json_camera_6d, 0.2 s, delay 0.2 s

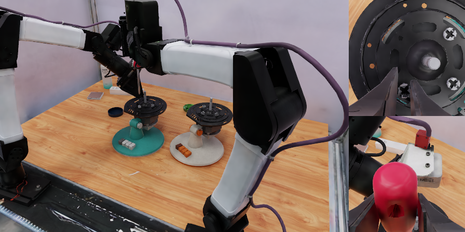R -108 -205 744, -21 -49 84, 98 -10 18, 28. L -124 -81 933, 74 54 41, 9 51 -85, 10. Camera 585, 1 -85 -52
{"right": {"position": [-0.108, -0.205, 0.744], "rotation": [0.006, -0.864, -0.503, 0.978, -0.101, 0.183], "gripper": 0.028}, "left": {"position": [-0.124, -0.081, 0.933], "rotation": [0.667, -0.668, -0.329, 0.094, 0.514, -0.853], "gripper": 0.010}}

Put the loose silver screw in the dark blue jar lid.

{"right": {"position": [-0.108, -0.205, 0.744], "rotation": [0.007, -0.863, -0.505, 0.978, -0.099, 0.184], "gripper": 0.000}, "left": {"position": [-0.120, -0.092, 0.930], "rotation": [0.640, -0.676, -0.365, 0.085, 0.535, -0.840], "gripper": 0.004}}
